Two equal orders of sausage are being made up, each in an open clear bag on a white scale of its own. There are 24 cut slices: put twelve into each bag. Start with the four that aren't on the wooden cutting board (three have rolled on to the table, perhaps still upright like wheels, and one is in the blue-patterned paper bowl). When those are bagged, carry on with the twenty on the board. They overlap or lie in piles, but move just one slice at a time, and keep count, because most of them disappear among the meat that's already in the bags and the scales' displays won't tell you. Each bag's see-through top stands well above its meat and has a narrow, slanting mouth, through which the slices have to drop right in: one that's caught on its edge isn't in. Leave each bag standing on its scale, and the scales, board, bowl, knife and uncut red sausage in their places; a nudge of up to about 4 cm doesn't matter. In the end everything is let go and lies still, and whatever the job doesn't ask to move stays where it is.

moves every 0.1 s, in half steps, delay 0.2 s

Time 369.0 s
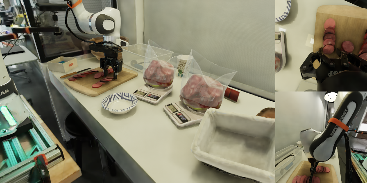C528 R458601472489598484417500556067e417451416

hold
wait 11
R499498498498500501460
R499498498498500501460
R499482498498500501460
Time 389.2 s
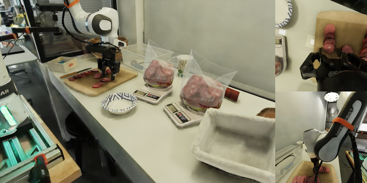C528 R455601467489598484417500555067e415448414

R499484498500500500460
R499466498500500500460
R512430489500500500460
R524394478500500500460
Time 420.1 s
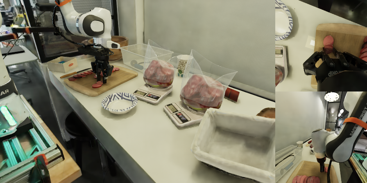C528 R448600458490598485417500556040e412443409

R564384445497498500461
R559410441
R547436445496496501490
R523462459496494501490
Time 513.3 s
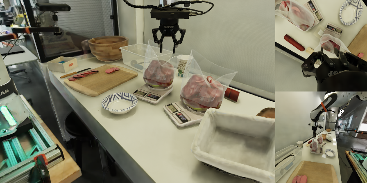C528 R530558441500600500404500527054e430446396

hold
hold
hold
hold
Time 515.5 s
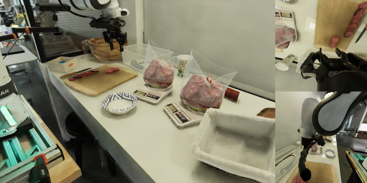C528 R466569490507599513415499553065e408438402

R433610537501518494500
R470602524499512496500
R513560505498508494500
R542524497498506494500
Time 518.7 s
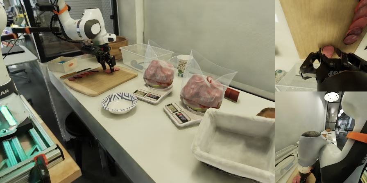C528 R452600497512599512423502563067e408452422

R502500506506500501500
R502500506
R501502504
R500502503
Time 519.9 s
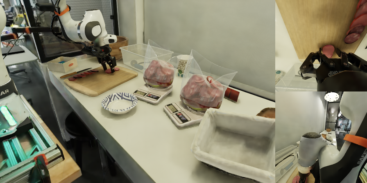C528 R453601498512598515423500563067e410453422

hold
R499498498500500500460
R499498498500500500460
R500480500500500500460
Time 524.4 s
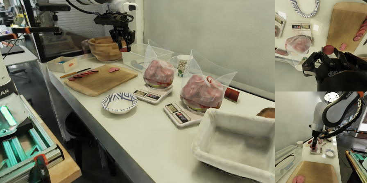C528 R481561466509599511418502557049e406432389

R626394426487466506490
R654428433487468506490
R674460441487470506490
R683510454487476506490
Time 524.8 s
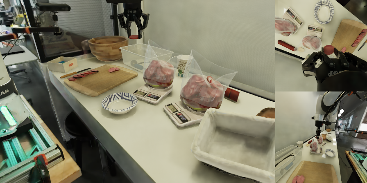C528 R497541448504600506408501540049e405430380

R687550466487480506490
R656584485491486504490
R628600500492490503490
R583600510494494502490
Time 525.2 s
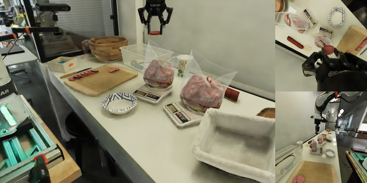C528 R516537440501600503405500530049e414434385

R552592515
R528574515
R514560512
R511526509
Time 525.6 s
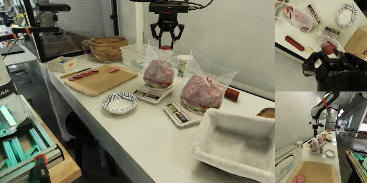C528 R528555439498600499404498527049e427443395

R512500506
R512490504504500495514
R511488502504500495512
R511490502504500495512
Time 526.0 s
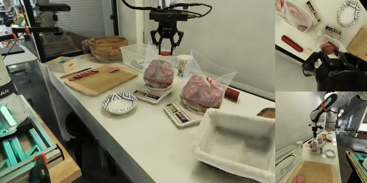C528 R528560440498600499404498526049e429446397

R511490502
R510492500
R510492500
R507492500
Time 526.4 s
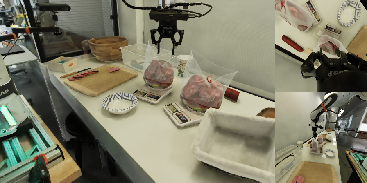C528 R529560440498600499404498526061e429446397

R503494498
hold
hold
R496502498
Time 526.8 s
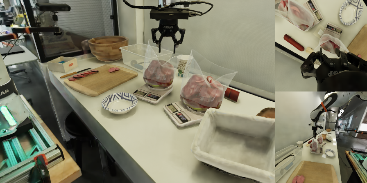C528 R530559441500600500404500527061e429445396

R497504500
hold
hold
hold
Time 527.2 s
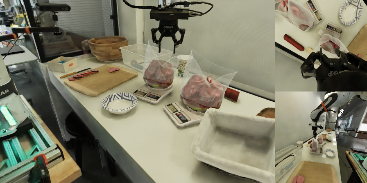C528 R530559440500600501404500526061e429445396

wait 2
R497450502
R490400507
R460372530
R429360552
R378400591496506501500
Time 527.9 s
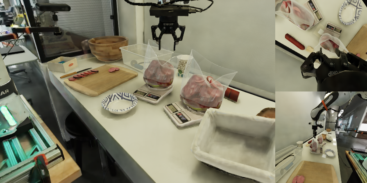C528 R529553441501600502403500526061e427443394

R340444620496510501500
R323502627498516501500
R324538619500522500500
R348572600502528496500
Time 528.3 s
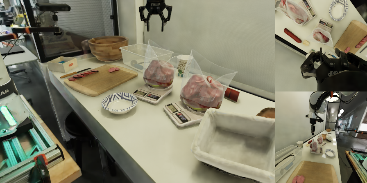C528 R514537456501600504403500526061e417437391

R367594586504530495500
R383614577505534494500
R393628573507534493500
R398630577507536493500
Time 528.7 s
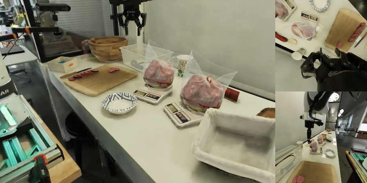C528 R489547475502600507407499536061e410435393

R400630580507536493500
R400628588507534493505
R401624592507532493505
R409624589505528494505
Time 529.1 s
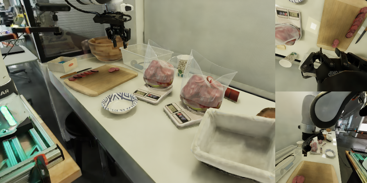C528 R471564487506599512413500549061e408437400

R415624584505526494500
R449616560502520496500
R479606539499514496500
R519562516498510497500
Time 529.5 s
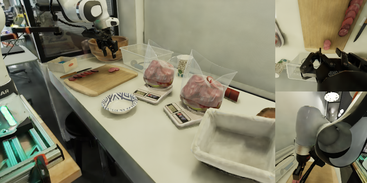C528 R454581499510598515419499559067e407443411

R543522502498508497500
R544500503498508497500
R535494505498506497500
R522496507
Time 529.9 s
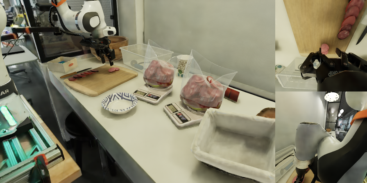C528 R451591501510598515421499561067e407448417

R513500505
R512500504
R512500504
R511502505
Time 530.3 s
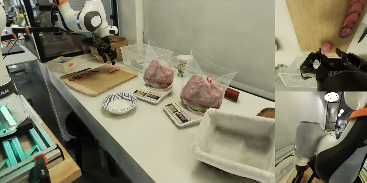C528 R454590501511598516422499563067e408448417

R507504503
R501506502
R500508503
R498508501
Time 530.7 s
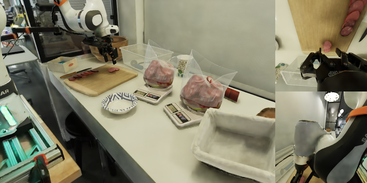C528 R456589501512598515422500563067e408448417

R501508502
R503504500
hold
hold
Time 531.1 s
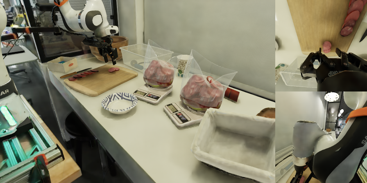C528 R456590501512598514423500563067e408448418

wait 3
R500516500
R500532503
R501546504
R503556508
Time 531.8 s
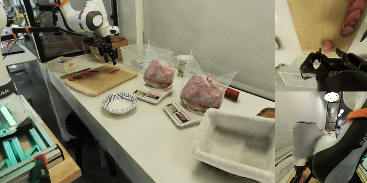C528 R456590502512598514423501564067e408449418

R504552512
R505544514506500498500
R503532515507500500500
R502520513507500500500
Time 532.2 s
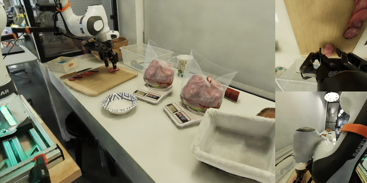C528 R456597500512599512423502563067e409452422

R501510512507500500500
R501504512507500500500
R501502512507500500500
R500502510506500501500
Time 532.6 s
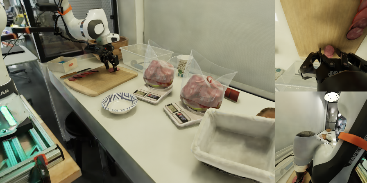C528 R456600501512599512422502563067e410454424

R500502510506500501500
R499504508
R499504506
hold
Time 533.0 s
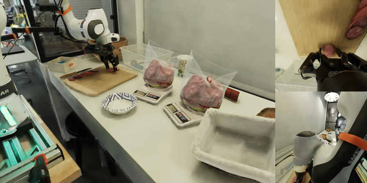C528 R456600502512598513422501563067e410455424

hold
hold
hold
hold
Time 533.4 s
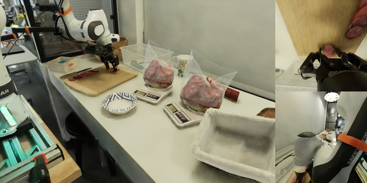C528 R456601502512598514423500563067e411455424

hold
hold
R500498497500500500460
R500498497500500500460
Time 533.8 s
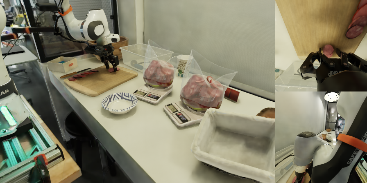C528 R456601502512598515423500563067e410455424

R500482497500500500460
R500466497500500500460
R511428488500500500460
R522394475500500500460
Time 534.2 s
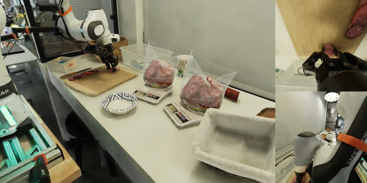C528 R456600503512598515423500563046e410455423

R541386451498500501460
R553392426
R545418422494502502490
R529444426494502502490
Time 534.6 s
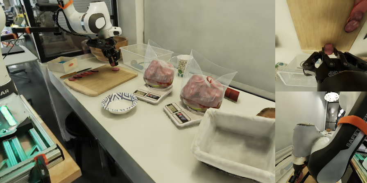C528 R462590503513598517422499563046e410450419

R505468445495500503490
R488484462495500503490
R483492473495500503490
R483494475
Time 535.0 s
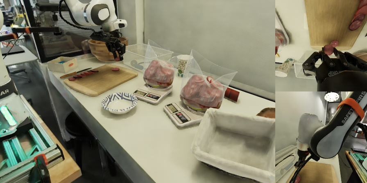C528 R469581497513598517423500563046e411445412

R482492478
R483492480
R486490483
R489490488
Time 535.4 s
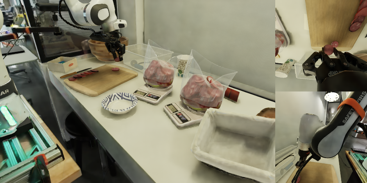C528 R468582495513598516423500563046e411444411

R494492492
R498496497
hold
R503504500
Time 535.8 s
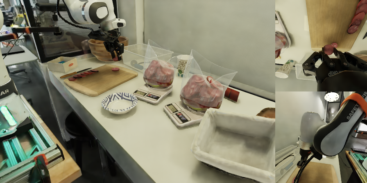C528 R466580493512598515423500563046e410443410

R504504502
R506504501
R506504501
R504504502
R504504502
R502504503
R502504503
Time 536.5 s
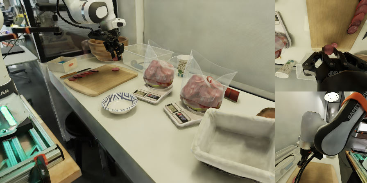C528 R466580493512598515423500563046e410442409

R502504503
R502504503
R502502503
R503502505
R503500505
R503500505
R503500505
R514470458500498500490
R526442408
R541406354497490502490
R544376310493482505490
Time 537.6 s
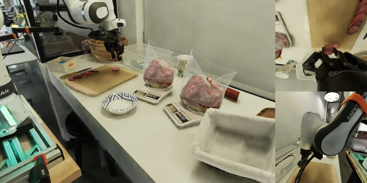C528 R468580492512598514423500564046e410442408

R545360304492476506490
R542358316491472509490
R547364342490468510490
R556374365490464510490
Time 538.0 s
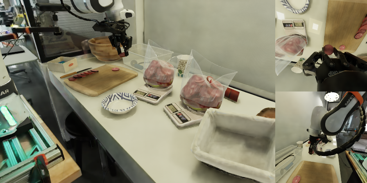C528 R478569473512599512420502560046e408435396

R577384387490462510490
R597392405489462508490
R625414424489464508490
R643436438487466509490
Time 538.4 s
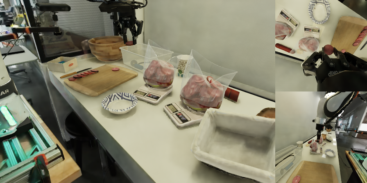C528 R491547449506600507411502546046e403429380

R662486459487470509490
R674532480489474508490
R660578502491480509490
R644604516496486508490
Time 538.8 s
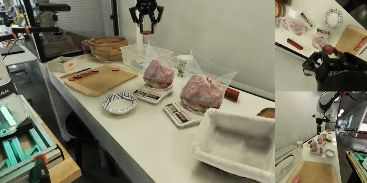C528 R511536438504600503406502533046e409432382

R595614521497490507490
R557608521499494506490
R517586520502494503490
R494562519506496501490
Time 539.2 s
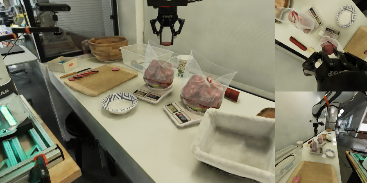C528 R529550437501600498404501528046e425442394

R489524515507496500490
R489496512508496501490
R490486507508496501514
R490486507508496501512
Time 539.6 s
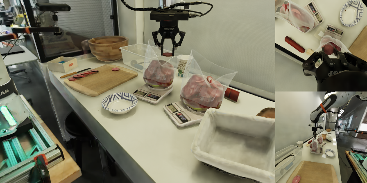C528 R530560439500600496404501528046e429446398

R490486507508496501512
R490488507508496501505
R489490505508496501500
R490492502506498501500
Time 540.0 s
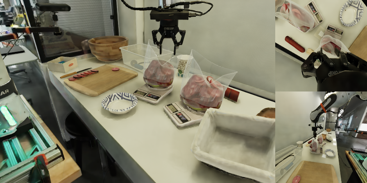C528 R530560439500600497404501527058e429446398

R490496500
R492500499
R493502497
R497502500
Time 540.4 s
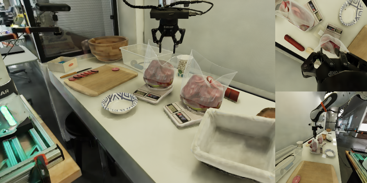C528 R530558440500600499404500526058e429445397

R502502499
hold
hold
hold
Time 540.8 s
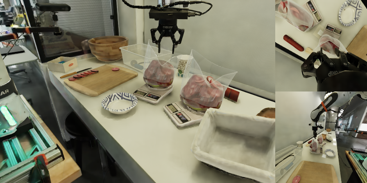C528 R529558440500600500403500526058e428445396

hold
R496458501
R488414501
R456392507
R421384509
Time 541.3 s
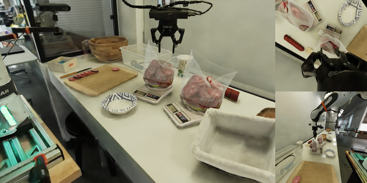C528 R529557440500600501404500526058e427444396

R367416520
R326454527494502502500
R299494541497504502500
R294516552497506500500
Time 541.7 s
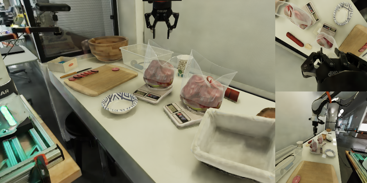C528 R520542444501600503403500525058e419437390

R318542565502508496500
R342558570504510495500
R373588577505510494500
R397612583505510494500
